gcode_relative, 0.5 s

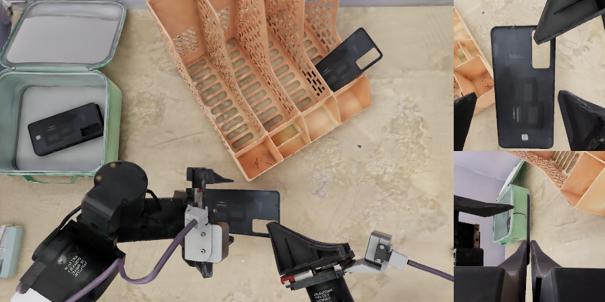R 242 -69 202, 92 33 -20, -2 -49 -87, 3. L 266 10 201, 1 -92 -40, -100 1 -6, 88. Camera 299 1 713, 13 2 -99, -1 -100 -2

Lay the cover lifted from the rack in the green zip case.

T1 G91 G1 X0.0 Y0.0 Z0.0 A0.0 B0.0 C0.0 S0.0
T2 G91 G1 X-1.9 Y-6.0 Z-10.2 A1.0 B1.6 C-0.5 S88.4
